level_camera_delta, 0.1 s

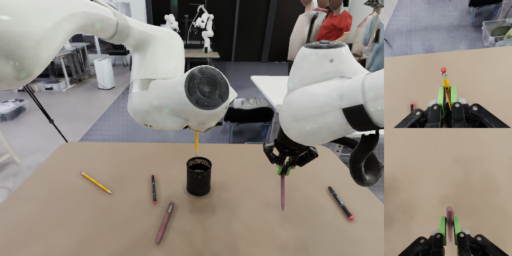R 257 386 490, 5 98 19, 98 -1 -21, 9. L 18 303 596, -2 59 80, 100 2 1, 6. Camera 535, 0 47 89, 100 -1 0

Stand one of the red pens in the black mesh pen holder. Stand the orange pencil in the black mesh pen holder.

R500500500500500500491 L507545500501500500494
